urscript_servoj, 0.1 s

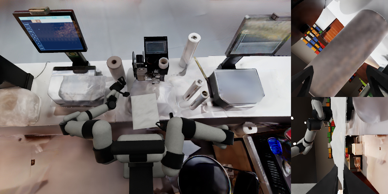R joints -15 78 -79 -105 98 7 -63, 183 -108 118, 30 95 0, -1 0 -100, 5. L joints -31 55 -69 -108 -75 37 -19, 514 174 170, 90 -8 -42, -26 69 -68, 82. Camera -15 -30 1208, 35 0 -94, -2 -100 -1
servoj([-0.2668, 1.3639, -1.3840, -1.8321, 1.7133, 0.1136, -1.0938]) # right
rq_move(241) # right
servoj([-0.5387, 0.9675, -1.1975, -1.8855, -1.3133, 0.6502, -0.3365]) # left
rq_move(22) # left

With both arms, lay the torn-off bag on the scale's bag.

rq_move(255) # right
servoj([-0.4442, 1.0233, -1.1217, -2.0128, -1.1447, 0.7448, -0.1764]) # left
rq_move(24) # left
